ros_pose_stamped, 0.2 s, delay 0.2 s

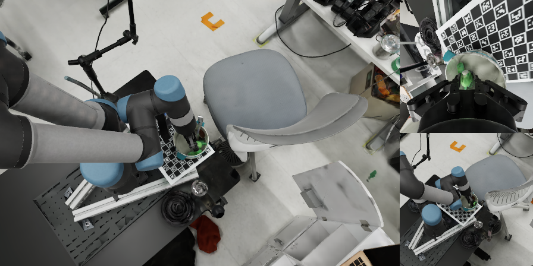R 271 -82 226, -3 -41 -91, 33 86 -39, 28. Camera 157 -263 1160, 16 21 -97, 79 -61 0
pose: {position: {x: 0.2708, y: -0.0824, z: 0.2264}, orientation: {x: 0.169, y: 0.963, z: -0.208, w: 0.019}}
gripper: {position: 0.0275}

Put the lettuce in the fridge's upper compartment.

pose: {position: {x: 0.2708, y: -0.0762, z: 0.2521}, orientation: {x: 0.169, y: 0.963, z: -0.208, w: 0.019}}
gripper: {position: 0.0000}
